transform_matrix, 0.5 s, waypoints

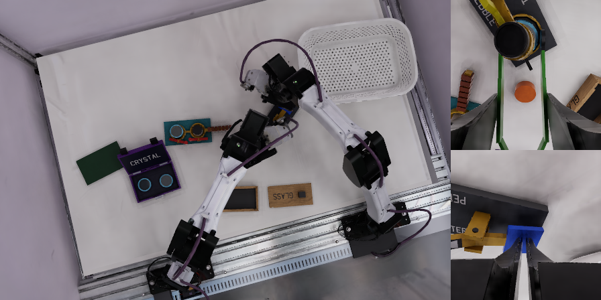R 420 -134 52, 10 14 -98, 82 -57 1, 0. L 310 12 91, 6 -34 -94, -98 -19 0, 51. Camera 219 108 1322, 8 -2 -100, -26 -97 0
right matrix: 0.562 0.821 0.103 0.420 0.809 -0.571 0.138 -0.134 0.172 0.006 -0.985 0.052; gripper: 0.000
left matrix: 0.175 -0.983 0.063 0.310 -0.922 -0.186 -0.340 0.012 0.346 0.001 -0.938 0.091; gripper: 0.051

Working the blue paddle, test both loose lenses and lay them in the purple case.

right matrix: 0.565 0.820 0.092 0.419 0.808 -0.572 0.141 -0.130 0.168 -0.005 -0.986 0.074
left matrix: 0.176 -0.983 0.061 0.310 -0.922 -0.186 -0.338 0.011 0.344 0.004 -0.939 0.093; gripper: 0.049
